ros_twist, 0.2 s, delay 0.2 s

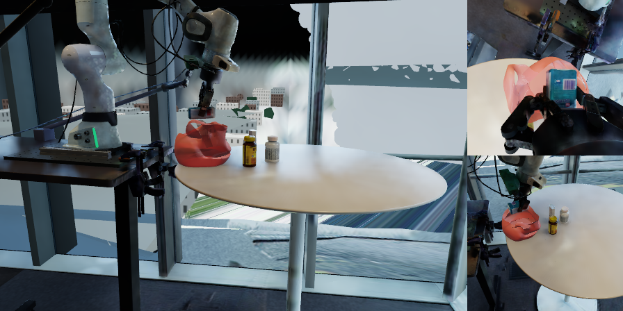R 417 -42 193, -32 9 -94, -33 92 20, 60. Camera 728 -1220 289, -16 97 -21, 99 16 0

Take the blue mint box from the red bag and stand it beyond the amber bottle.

twist: {linear: {x: 0.126, y: 0.007, z: 0.044}, angular: {x: 0.33, y: -0.30, z: 0.28}}
gripper: {position: 0.021}
